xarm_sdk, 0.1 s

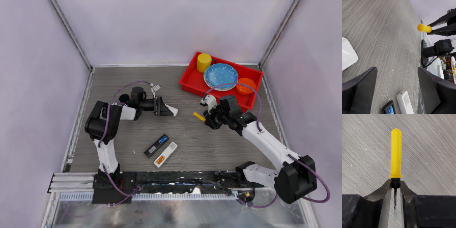R 256 -151 129, 46 52 -72, 75 -67 0, 13. L 330 33 95, 8 -98 -18, -53 -19 83, 65. Camera -166 16 953, 49 1 -87, -1 -100 -2
right.set_servo_cartesian([255.5, -151.5, 128.9, -179.9, -44.3, 48.3])
right.set_gripper_position(122)
left.set_servo_cartesian([329.6, 32.7, 95.2, 102.0, -32.4, -1.9])
left.set_gripper_position(627)

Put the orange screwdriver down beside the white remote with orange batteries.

right.set_servo_cartesian([270.9, -135.7, 129.1, -179.8, -44.2, 48.0])
right.set_gripper_position(0)
left.set_servo_cartesian([342.5, 28.7, 131.5, 92.7, -28.4, 16.0])
left.set_gripper_position(629)
